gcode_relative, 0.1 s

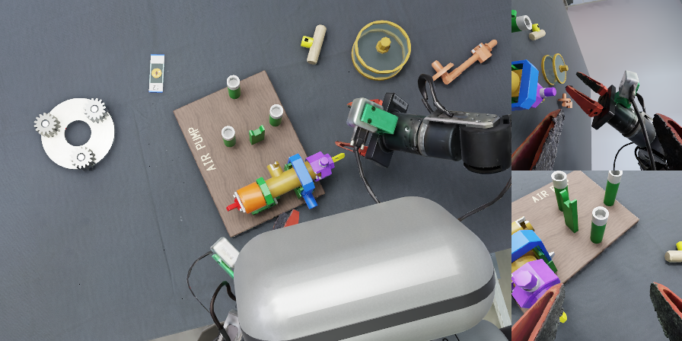R 349 -136 143, 46 58 -67, 83 -55 9, 57. L 222 8 211, 81 -58 -4, -7 -17 98, 61. Camera 166 75 1037, 17 -5 -98, -26 -96 0

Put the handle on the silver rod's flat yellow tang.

T1 G91 G1 X6.3 Y-2.6 Z-7.4 A-1.2 B1.0 C0.0 S57.6
T2 G91 G1 X0.0 Y0.0 Z0.0 A0.0 B0.0 C0.0 S61.8
